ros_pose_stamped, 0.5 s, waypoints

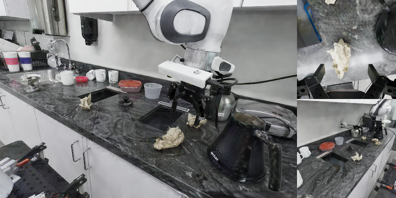R 438 -344 109, 0 8 -100, -25 -96 -8, 88. Camera 10 -465 335, 80 48 -36, 54 -84 7
pose: {position: {x: 0.4384, y: -0.3443, z: 0.1091}, orientation: {x: -0.991, y: 0.128, z: 0.007, w: 0.041}}
gripper: {position: 0.0877}

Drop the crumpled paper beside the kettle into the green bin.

pose: {position: {x: 0.4287, y: -0.3145, z: 0.0806}, orientation: {x: -0.992, y: 0.124, z: -0.001, w: 0.001}}
gripper: {position: 0.0880}
